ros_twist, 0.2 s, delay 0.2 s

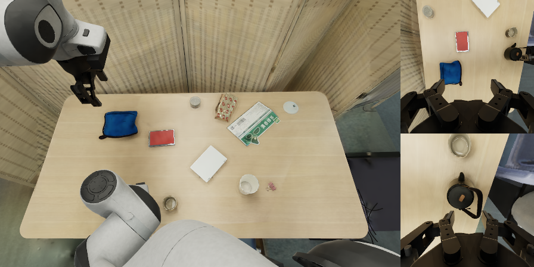R 259 226 156, -7 17 -98, -98 -17 4, 51. L 569 245 411, -1 0 -100, -100 2 1, 85. Camera 198 -36 872, 43 0 -90, -4 -100 -2

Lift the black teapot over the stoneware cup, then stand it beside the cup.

right_twist: {linear: {x: -0.001, y: -0.001, z: 0.083}, angular: {x: 0.00, y: 0.00, z: 0.00}}
right_gripper: {position: 0.051}
left_twist: {linear: {x: 0.000, y: 0.000, z: 0.000}, angular: {x: 0.00, y: 0.00, z: 0.00}}
left_gripper: {position: 0.085}
